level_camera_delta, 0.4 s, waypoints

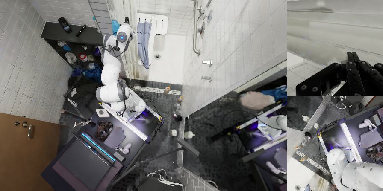R -130 1125 947, 4 57 82, 2 -82 57, 0. Camera 2084, 0 96 27, 100 0 0

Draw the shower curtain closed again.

R507505552500500500500
